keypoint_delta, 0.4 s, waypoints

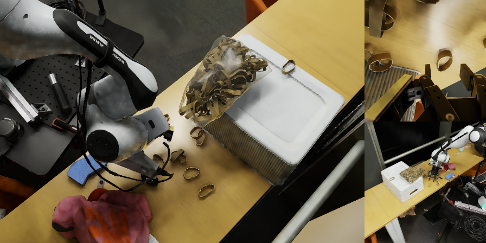R -59 856 421, 27 80 53, -93 7 36, 46. Camera 900, 1 89 45, 100 -1 0

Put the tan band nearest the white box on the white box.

R504525515494501500503499498
